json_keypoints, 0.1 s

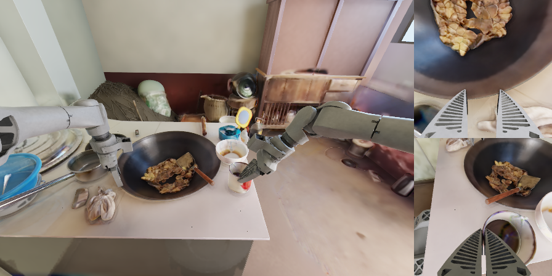R 531 -123 106, 9 51 -85, 99 -17 0, 4. L 595 428 33, 5 3 -100, -87 -48 -6, 67. Base. Camera 46 23 621, 84 0 -55, 0 -100 2
{"right": {"points": [520.6, -184.4, 208.1, 519.5, -120.8, 105.7, 543.3, -124.9, 105.8]}, "left": {"points": [588.6, 424.4, 152.4, 557.1, 406.7, 30.1, 632.6, 448.5, 35.2]}, "base": [0.0, 0.0, 0.000]}

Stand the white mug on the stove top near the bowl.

{"right": {"points": [520.1, -184.3, 192.1, 521.1, -120.9, 89.7, 540.9, -124.2, 89.8]}, "left": {"points": [588.5, 424.6, 152.5, 556.5, 406.6, 30.1, 633.0, 449.1, 35.3]}}
